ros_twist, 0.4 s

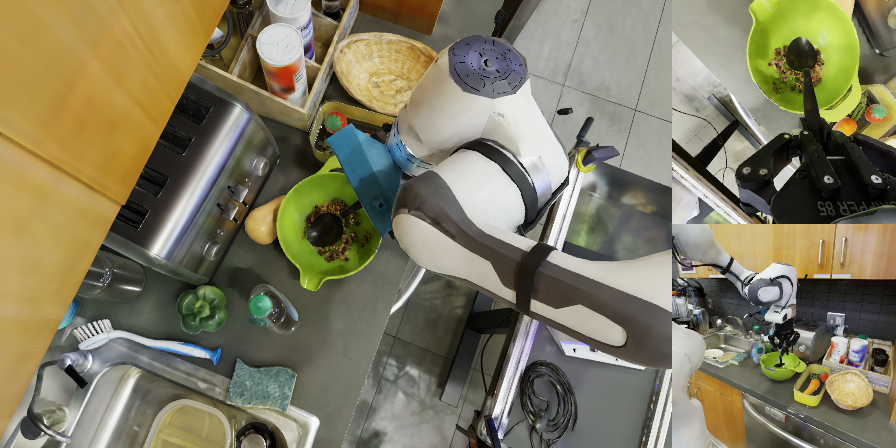R 420 -27 175, 13 7 -99, 74 -67 5, 18. Camera 416 204 871, 8 -21 -97, -93 -36 0

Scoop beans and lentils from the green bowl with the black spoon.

twist: {linear: {x: 0.035, y: 0.014, z: 0.050}, angular: {x: -0.45, y: 0.27, z: 0.43}}
gripper: {position: 0.000}
